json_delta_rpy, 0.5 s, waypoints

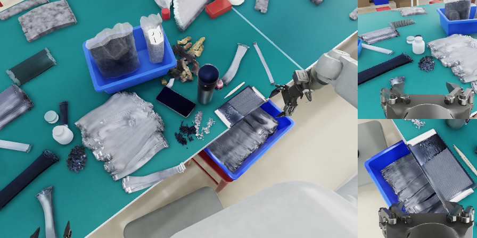R 385 -551 70, 11 29 -95, 96 -29 2, 89. L 298 336 180, 78 -21 -58, -24 -97 2, 89. Camera 116 1 1051, 36 -17 -92, -42 -91 0

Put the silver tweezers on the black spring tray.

{"right": {"position": {"x": 85.2, "y": -6.7, "z": -10.0}, "rotation": {"roll": -11.4, "pitch": 5.2, "yaw": 16.6}}}
